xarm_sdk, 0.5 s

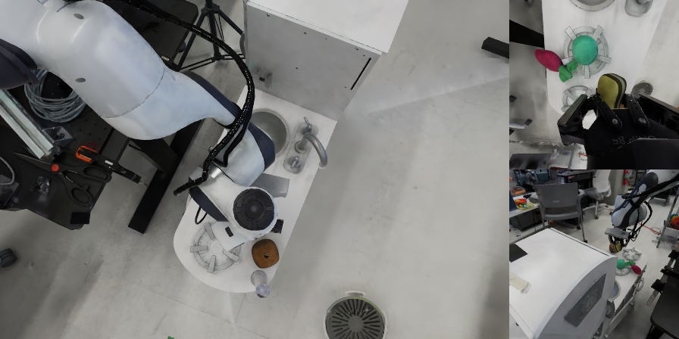R 671 -76 94, -1 0 -100, 97 25 -1, 43. Camera 702 -129 1021, -10 19 -98, 89 46 0
arm.set_servo_cartesian([671.3, -76.4, 94.3, -179.5, -0.4, 104.5])
arm.set_gripper_position(415)

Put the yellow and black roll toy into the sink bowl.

arm.set_servo_cartesian([674.6, -75.8, 93.5, -179.8, -0.4, 104.5])
arm.set_gripper_position(28)
